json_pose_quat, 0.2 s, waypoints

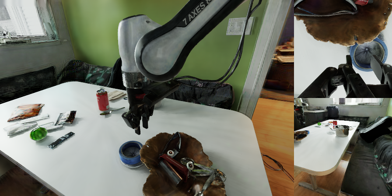R 578 330 123, -1 -3 -100, -18 98 -3, 39. Camera 242 568 439, 71 -56 -43, -63 -77 -3
{"arm": {"position": [0.578, 0.330, 0.123], "rotation": [0.004, 0.090, -0.996, 0.014], "gripper": 0.039}}

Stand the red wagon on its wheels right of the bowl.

{"arm": {"position": [0.495, 0.324, 0.126], "rotation": [0.001, 0.078, -0.996, 0.041], "gripper": 0.038}}
